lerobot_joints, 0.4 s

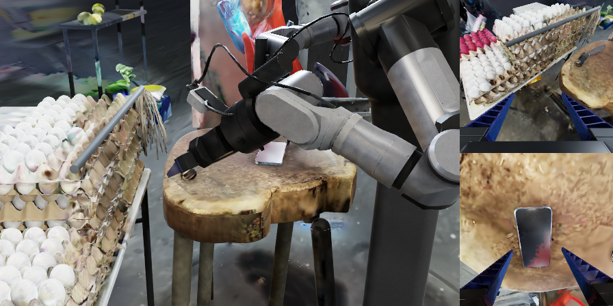R joints -57 -60 60 -106 -67 81 -133, 352 -225 44, 1 3 -100, 98 19 1, 103. L joints 24 37 28 -142 56 59 96, 344 322 186, 79 -21 -57, -26 -96 -1, 103. Camera -83 1138 586, 36 -85 -38, -92 -38 0
{"right_j1.pos": -56.7, "right_j2.pos": -60.3, "right_j3.pos": 59.9, "right_j4.pos": -105.8, "right_j5.pos": -67.1, "right_j6.pos": 81.0, "right_j7.pos": -132.5, "right_grip.pos": 100, "left_j1.pos": 24.4, "left_j2.pos": 36.7, "left_j3.pos": 27.7, "left_j4.pos": -142.4, "left_j5.pos": 56.4, "left_j6.pos": 59.2, "left_j7.pos": 96.4, "left_grip.pos": 100}

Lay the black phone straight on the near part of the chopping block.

{"right_j1.pos": -57.1, "right_j2.pos": -59.0, "right_j3.pos": 60.9, "right_j4.pos": -103.7, "right_j5.pos": -66.7, "right_j6.pos": 81.6, "right_j7.pos": -134.2, "right_grip.pos": 100, "left_j1.pos": 24.4, "left_j2.pos": 36.7, "left_j3.pos": 27.7, "left_j4.pos": -142.4, "left_j5.pos": 56.4, "left_j6.pos": 59.2, "left_j7.pos": 96.4, "left_grip.pos": 100}
